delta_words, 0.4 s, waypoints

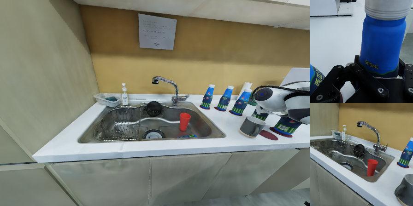R 859 270 431, 90 42 6, 6 2 -100, 67. Camera 379, 2 43 90, 100 -5 0

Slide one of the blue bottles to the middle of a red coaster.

R down 3 near 1 tipaway 0 close 34
